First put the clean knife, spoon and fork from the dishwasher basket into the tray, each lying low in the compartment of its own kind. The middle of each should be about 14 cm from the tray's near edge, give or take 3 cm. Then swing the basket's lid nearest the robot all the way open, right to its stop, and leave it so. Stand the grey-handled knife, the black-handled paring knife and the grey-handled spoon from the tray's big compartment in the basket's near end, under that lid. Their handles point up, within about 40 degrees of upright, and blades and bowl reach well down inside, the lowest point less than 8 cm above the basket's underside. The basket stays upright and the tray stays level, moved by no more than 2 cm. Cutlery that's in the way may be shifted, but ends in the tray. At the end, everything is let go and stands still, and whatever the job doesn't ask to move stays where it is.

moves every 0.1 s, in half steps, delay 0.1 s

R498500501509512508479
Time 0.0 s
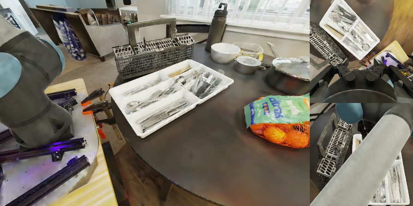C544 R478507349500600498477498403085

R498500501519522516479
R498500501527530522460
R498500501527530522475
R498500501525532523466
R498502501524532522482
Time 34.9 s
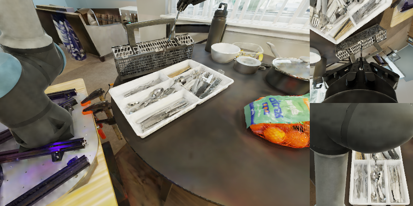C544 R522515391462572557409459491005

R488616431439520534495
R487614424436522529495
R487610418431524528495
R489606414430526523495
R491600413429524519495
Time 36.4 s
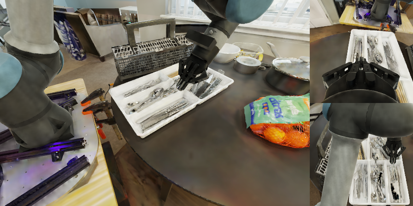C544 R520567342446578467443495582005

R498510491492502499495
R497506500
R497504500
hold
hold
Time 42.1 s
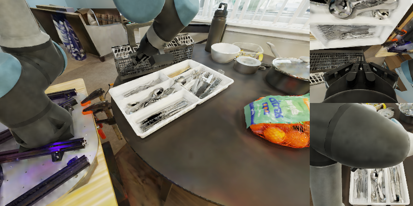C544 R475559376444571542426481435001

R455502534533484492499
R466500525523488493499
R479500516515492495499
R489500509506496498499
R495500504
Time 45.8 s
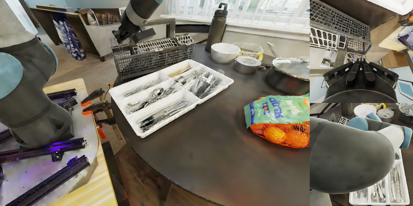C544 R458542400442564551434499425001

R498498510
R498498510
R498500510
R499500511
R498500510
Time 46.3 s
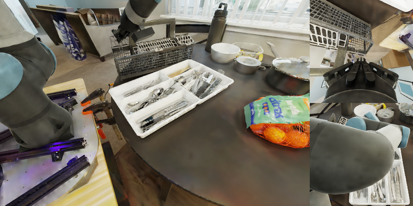C544 R457542402442564551434500425001

R498500510
R497500508
R498500507
R500500506
R498500507
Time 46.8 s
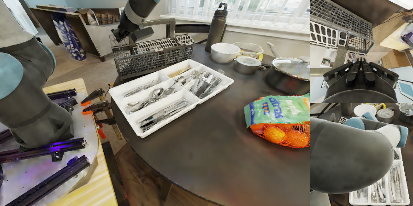C544 R457542403442564551434500425001

R498500507
R498500507
R500500506
R498500507
R498500507
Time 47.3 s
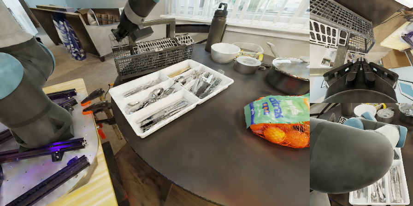C544 R456542405442564551434500425001

R499500508
R500502506
R500502506
R500500503
hold
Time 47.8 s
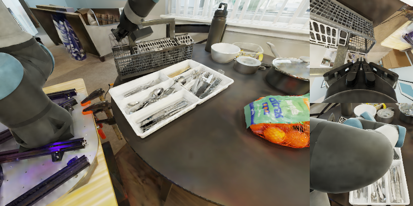C544 R456542406442564551434500425001

hold
hold
R506484489500500500514
R512470477500500500507
R518448460502502499520
R522438452502502499508
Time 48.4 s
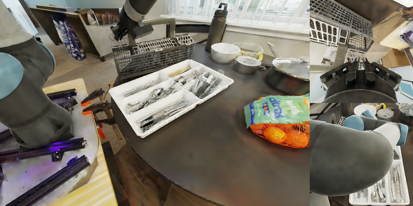C544 R457539403442564551434499425012

R517454464500500497512
R510480484
hold
hold
hold
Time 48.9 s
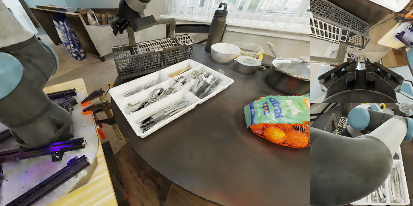C544 R459532398442564551434500425022

R504500499
R514506498503498495500
R526514496508492488500
R540522494513488478500
R552530492515484471500
R564536492520480465500
R575542488520474459500
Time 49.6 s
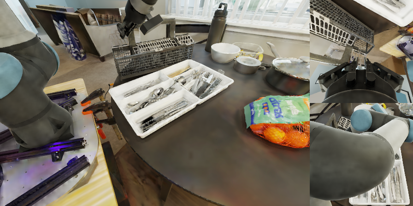C544 R467536397448568552442516420022

R582546485522472455500
R589550481521468450500
R595550478521466448500
R600552474518462445500
R604552471515462442500
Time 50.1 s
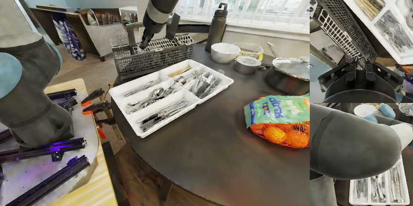C544 R487546394464577553475547415022

R604552468514458440500
R603550463511458440500
R601548460509456440500
R601546458504456441500
R595544457501456441500
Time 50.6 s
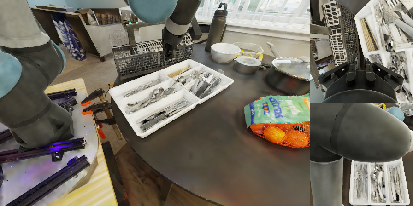C544 R511557386486584552529554421022

R591542455498458443500
R585536455495460446500
R578534456492462451500
R570528458492466454500
R562526459490468458500
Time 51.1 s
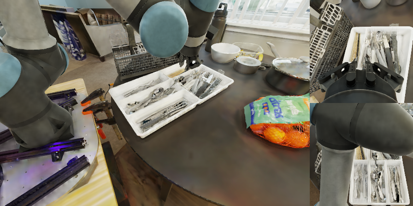C544 R532565376507587549572529437022

R554522461490472464500
R543520468489476469500
R535514473492482475500
R524512479493486482500
R514510485496492490500
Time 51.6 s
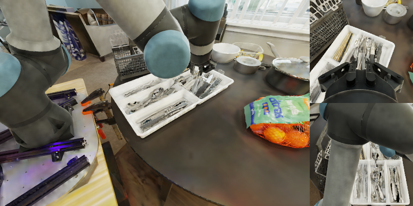C544 R543568369521587545588503452022

R505508493
R500504497
R499504498
R499504498
hold
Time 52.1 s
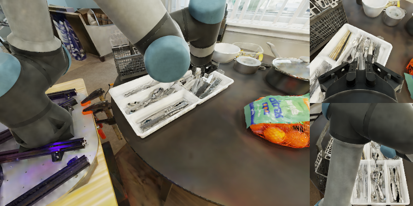C544 R544569368523586545589500455022

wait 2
R504518507
R513552521
R515566527
R510542518
R504512507
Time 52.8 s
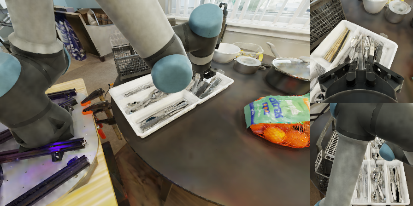C544 R546577371523587545589500454022

hold
hold
R500496503
R500496503
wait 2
R501500502
hold
R501502502
R500504500
R500506500498498501500
R500506500
R500508500
R500508500
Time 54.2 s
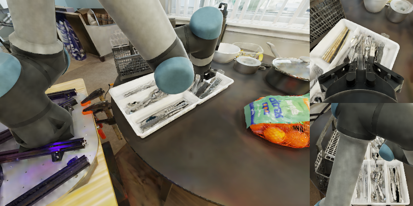C544 R546578371522587544589500455022

R500508500
R498506501
R498506501
R498506501
R499508498
R500506500
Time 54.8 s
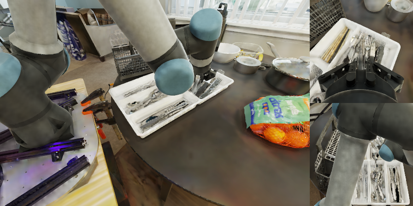C544 R546579371522587544589500455022

R500500500
hold
hold
hold
R500500500500500500478
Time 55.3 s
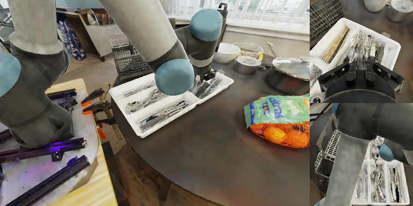C544 R546579371522587544590500455022

R500500500500500500478
R500500500500500500480
R500502500500500500485
R500502500500500500485
R500500500500500500485
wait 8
R501488502
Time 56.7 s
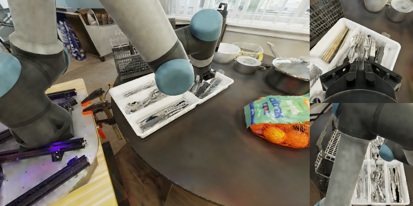C544 R546579371522587544590500455015

R501474504
R504462507
R505458509
R507446508
R507436508
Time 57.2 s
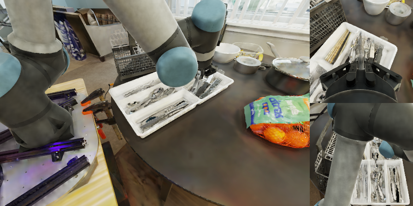C544 R547574372521587544589501455015

R492420509500506506490
R481412511498514513490
R462414514494522524490
R455422515494526529490
R448430516493528532490
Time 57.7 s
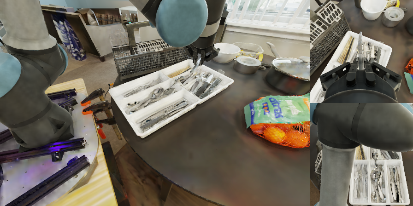C544 R542557375516590541584509447015

R448430513493530532490
R448430513493530532490
R448430513493530532490
R448430516493530532490
R448430516493528532490
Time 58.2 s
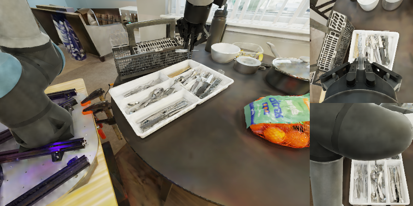C544 R530542377499594534564526428015

R448430516493528532490
R447430515493528532490
R447430515493530532490
R447430515493530532490
R448430516493530532490
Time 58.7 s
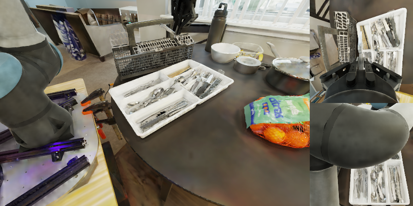C544 R517527381481593531537536414015

R448430516493530532490
R468454512497518518490
R487478506500508506490
R500496503
R500496503
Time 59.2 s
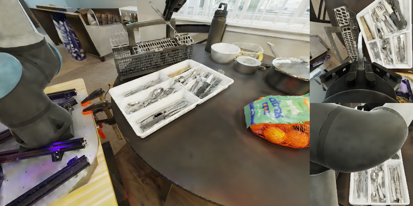C544 R509518383470590532517538409015

R501496502
R501496502
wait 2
R491500502500504503490
R467502510501512513490
R432504519500526527490
R400504528500538543490
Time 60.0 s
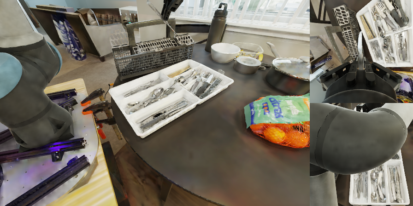C544 R506517384468589533511538408015

R376502534496548554490
R363500537494552561490
R360496537490554564490
R367494536487552564490
R380490533484548564490
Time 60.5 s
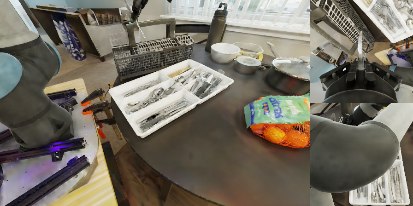C544 R477517392448571546460528413015

R397490528485540556490
R422492520487532546490
R450496512492520528490
R477498504496508514490
R493500501
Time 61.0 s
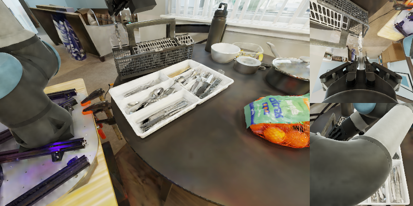C544 R459515397438556556433500426015

hold
hold
hold
R500512500
R498538501496500498490
R495574504490500495490
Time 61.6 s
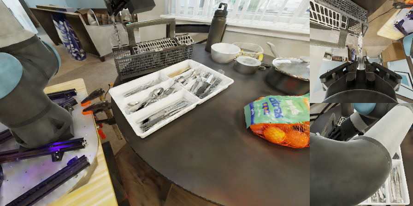C544 R458517397438555555433500426015

R491604505486498493490
R485620505486498493490
R480620504486498493490
R476610503486500493490
R479588500488500495490
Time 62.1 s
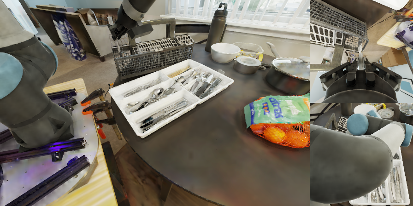C544 R455540398441564549434496425015

R484558500492500497490
R492526499
R497508500
hold
hold
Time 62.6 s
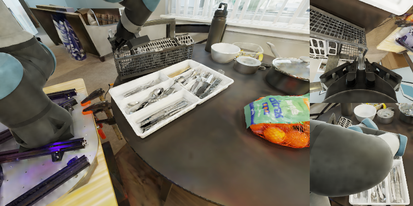C544 R453549398442568546434494426015

hold
hold
R500502500500500500514
R500500500500500500506
R500500500500502500506
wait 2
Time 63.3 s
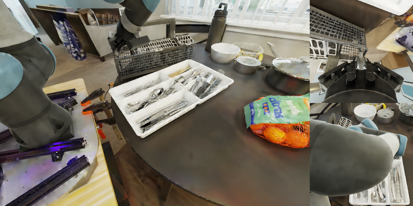C544 R453550398442567546433494426021

hold
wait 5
R508488493
R515476487
R528460478
R533454474
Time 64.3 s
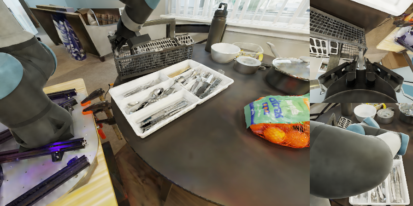C544 R455547397443567547433494426021

R545440469500496494500
R551432467501494492500
R557428474504488480500
R557432483505484472500
R534458494503486479500
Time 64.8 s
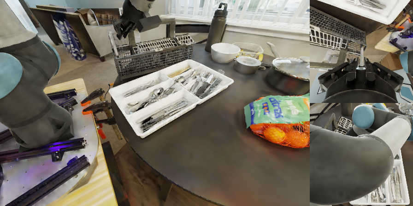C544 R465533390446571545436500423021

R513482497501494492500
hold
hold
hold
R506504500502498499500
R517512501502496493500
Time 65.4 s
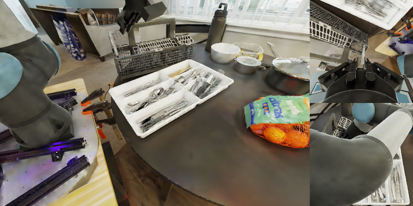C544 R468529390449574543440505420021

R535524501507492486500
R555536500510490478500
R572548501515486471500
R585556500515482466500
R595564500516478460500
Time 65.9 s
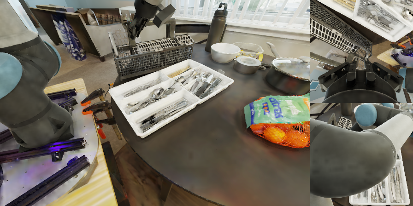C544 R479536390458578545448520417021

R604568495514476456500
R608570491515474450500
R610570489514472449500
R609570488512472447500
R606570485509470447500
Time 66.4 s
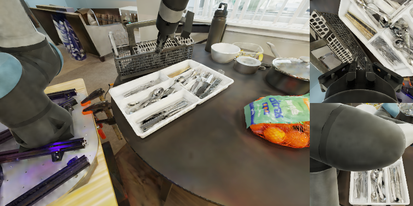C544 R504550389480585549479545413021

R602566480507470447500
R595560478504470446500
R587554478501472449500
R577548478501474452500
R567542479499476456500
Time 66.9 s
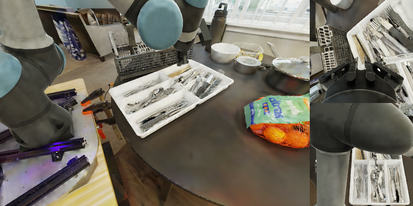C544 R526563385505586550520549415021

R557536480497478460500
R547530481494482466500
R535524483495486473500
R525518486496490480500
R513514491498494489500
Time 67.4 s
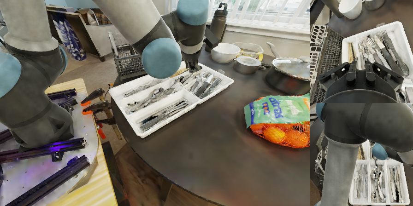C544 R538570381522584550545537419021

R505510496
R500506497
R499504498
R499504498
hold
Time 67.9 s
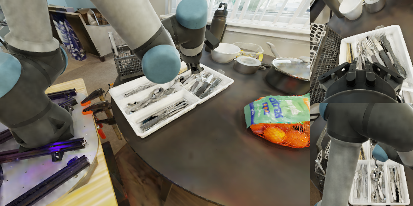C544 R540571380525583550548534419021

hold
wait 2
R494516502500490497500
R484546509503472495500
R479556513506464492500
R487536509505476496500
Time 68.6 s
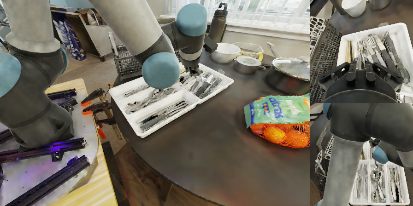C544 R538576381521582553557534425021

R495510504502494499500
hold
hold
hold
hold
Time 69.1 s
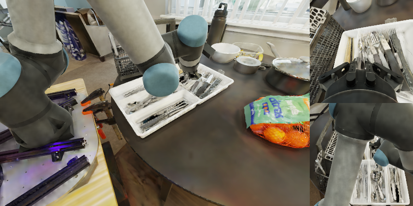C544 R537579382519581556561535429021

R498500501499498498493
R497502503499498498493
R497502503499498498494
R498502504
R497504503
R497504503
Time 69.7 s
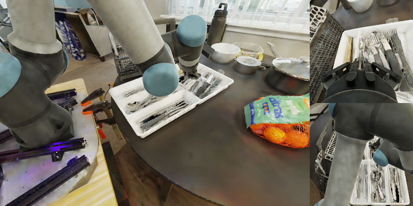C544 R536579382519581555562534429014

R497504503
R497506503
R498508501
R498506501
R498504501
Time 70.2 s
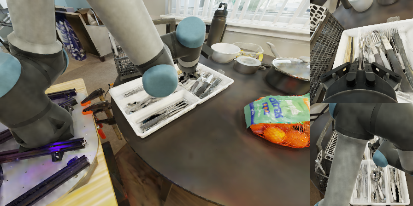C544 R536580382519581555562534429014

R500504500
R500506500
R500506500
R500500500
hold
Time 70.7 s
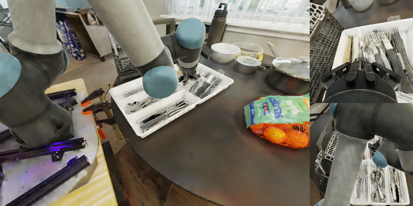C544 R536581382519581555563533429014

hold
hold
R503502497
R506502492
R506502489
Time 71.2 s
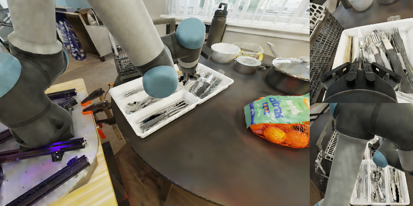C544 R536581382519581555563534430014

R508502488
R506502492
R506500492500500500506
R506498492500500500506
R506498492
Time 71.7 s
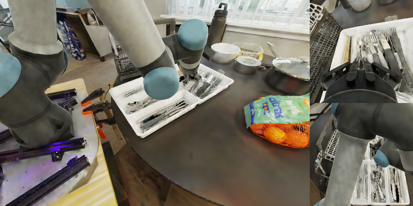C544 R537581381518581555563533430017

R506496492
R505492496
R503488497
R503488500
R501492502
